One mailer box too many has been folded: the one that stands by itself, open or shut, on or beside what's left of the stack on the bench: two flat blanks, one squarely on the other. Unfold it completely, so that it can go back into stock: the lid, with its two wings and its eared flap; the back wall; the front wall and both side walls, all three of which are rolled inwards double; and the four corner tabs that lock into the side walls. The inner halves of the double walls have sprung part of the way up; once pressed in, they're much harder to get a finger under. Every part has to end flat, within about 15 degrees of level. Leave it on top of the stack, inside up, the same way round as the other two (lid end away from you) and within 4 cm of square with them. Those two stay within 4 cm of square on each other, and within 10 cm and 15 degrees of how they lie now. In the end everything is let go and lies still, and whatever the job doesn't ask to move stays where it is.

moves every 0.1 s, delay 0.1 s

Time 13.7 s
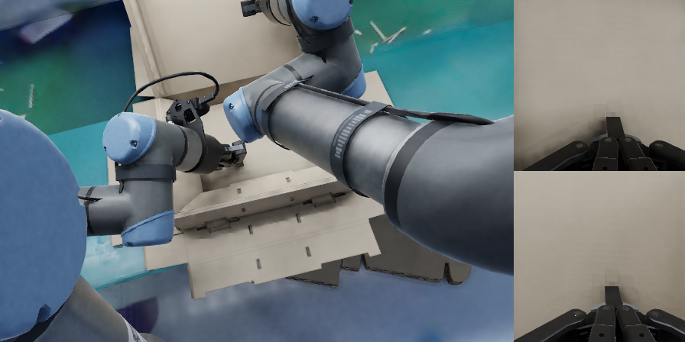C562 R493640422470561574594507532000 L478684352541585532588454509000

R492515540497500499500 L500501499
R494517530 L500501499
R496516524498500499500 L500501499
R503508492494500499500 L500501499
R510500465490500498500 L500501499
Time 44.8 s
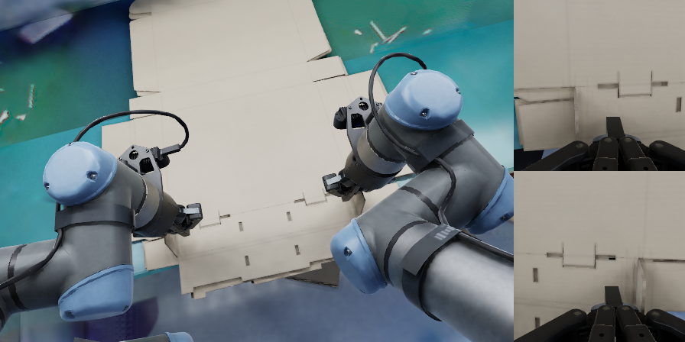C562 R531674326482598505596517521000 L453674310515598511597483518000

R539511509 L460511492
R536516507 L463514493
R528521506 L470519494
R524523505 L474521495
R513518503 L486517498
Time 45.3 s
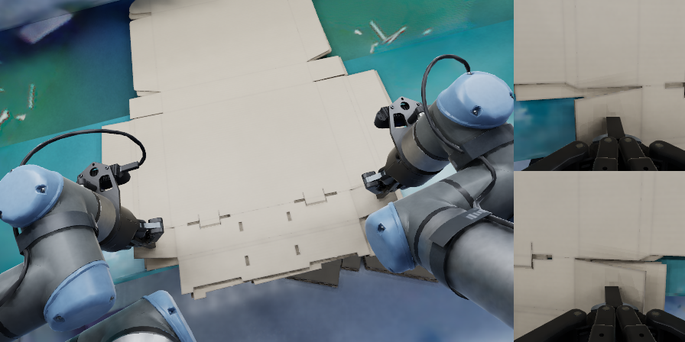C562 R547681329482598505596517521000 L436680307515598511597483518000

R505512501 L494511500
R499505500 L500505501
R499503500 L500502500
hold
hold
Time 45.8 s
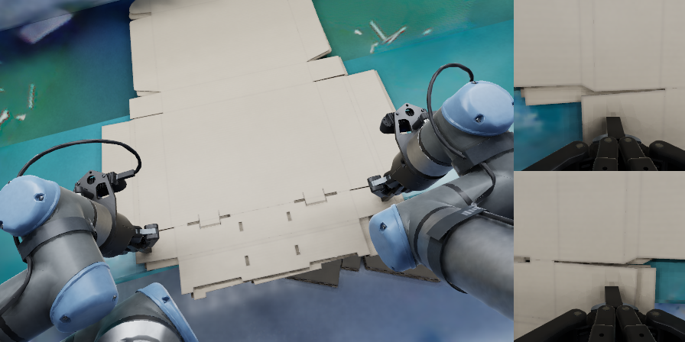C562 R550685330482598505596517521000 L434685306515598511597483518000

hold
R505478505500500500540 L491479503500501500540
R511457509500500500540 L481459505500501500540
R519443515502500502540 L472445508503501500540
R522448516505500503540 L470450508506500500540
